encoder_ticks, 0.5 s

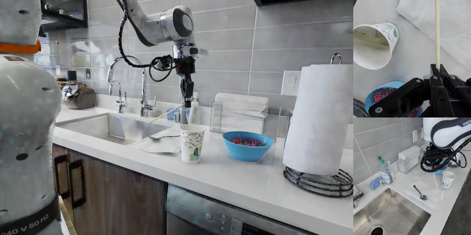R joints 9 2 9 -117 -10 118 53, 529 147 173, 0 -16 -99, 50 86 -13, 5. Camera 6 -419 294, 62 75 -22, 77 -63 3
2156,2070,2156,713,1934,3386,2647,5

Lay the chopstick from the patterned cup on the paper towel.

2158,2225,2165,821,2010,3367,2483,0
